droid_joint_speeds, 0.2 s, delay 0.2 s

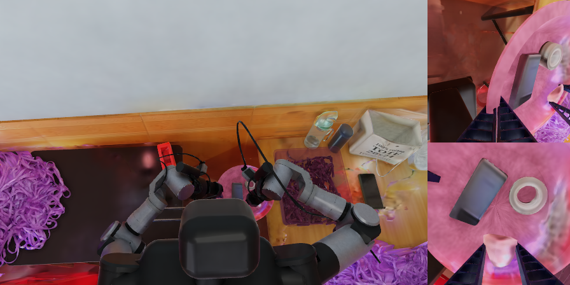R joints -37 -61 41 -122 -65 83 -65, 288 -189 104, 7 20 -98, 56 -82 -12, 41. L joints -32 20 -33 -101 51 80 37, 313 -56 81, 5 -56 -83, 7 -82 56, 4. Camera -15 -10 1331, 42 -2 -91, -5 -100 0

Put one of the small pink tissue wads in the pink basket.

[0.00, 0.08, 0.04, 0.10, 0.04, -0.02, -0.01, 1.00, 0.00, 0.00, 0.00, 0.00, 0.00, 0.00, 0.00, 1.00]
